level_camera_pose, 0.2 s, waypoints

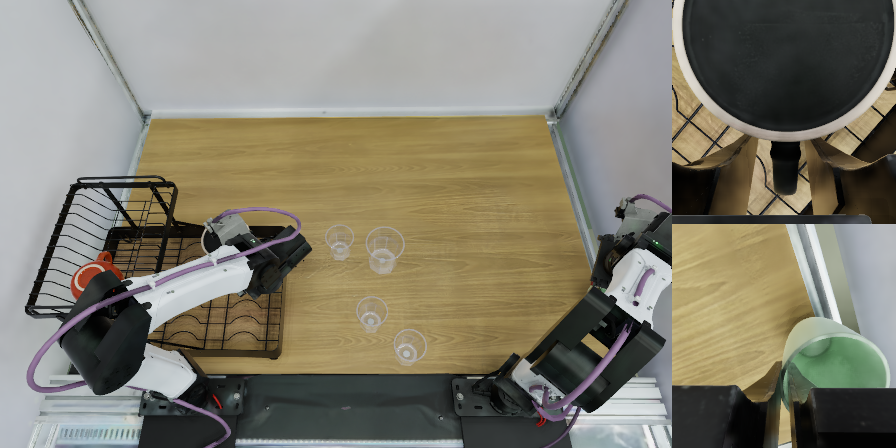R 509 871 377, 21 87 44, 94 -5 -34, 5. L -208 883 410, -48 68 55, 76 0 65, 39. Camera 969, -2 86 51, 100 2 0
R627718344521587544594495466005 L448721353452568555576500565039

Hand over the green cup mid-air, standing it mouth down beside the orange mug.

R626711344520587544594496466000 L450716350452569554576502565040
